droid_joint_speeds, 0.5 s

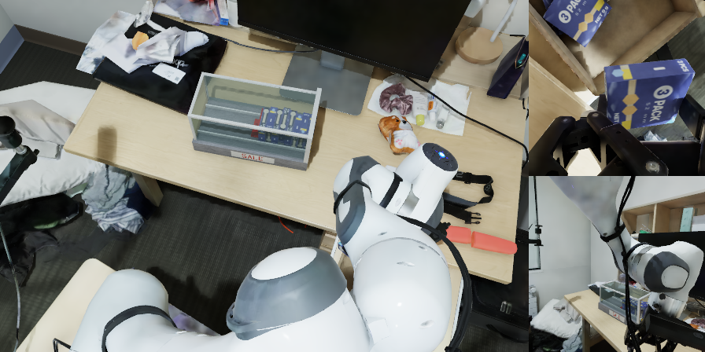R joints -82 44 49 -115 -39 122 -61, 418 -288 106, -25 16 -95, -76 58 30, 68. Camera 49 -212 1122, 39 17 -90, 40 -92 0

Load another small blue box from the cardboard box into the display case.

[0.02, 0.02, -0.01, 0.04, 0.02, -0.03, 0.03, 0.23]
